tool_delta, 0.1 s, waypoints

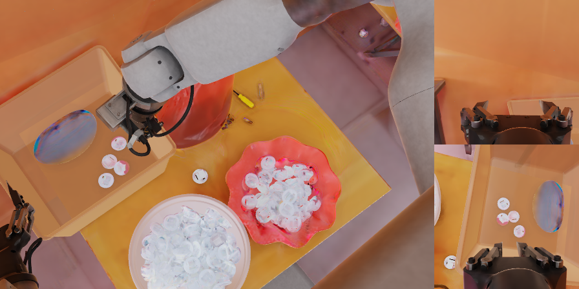R -165 994 386, -24 97 1, -71 -18 69, 24. L -387 867 225, -48 25 84, 86 -2 50, 88. Camera 1138, 0 94 34, 100 0 0

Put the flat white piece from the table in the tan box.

R485483470500501497501
